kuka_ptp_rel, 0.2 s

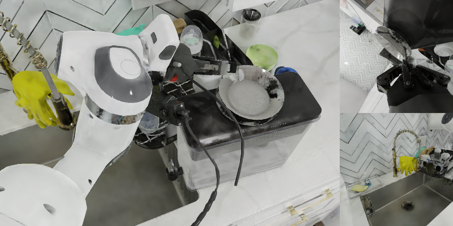R joints 70 21 -56 -95 -55 128 55, 737 118 317, 66 -64 -40, 36 74 -57, 3. Camera 259 7 832, 51 27 -82, 46 -89 -1

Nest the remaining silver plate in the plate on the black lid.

PTP_REL {A1 -0.11, A2 -0.19, A3 0.14, A4 -0.11, A5 0.26, A6 0.10, A7 -0.16}
GRIP(0.5)
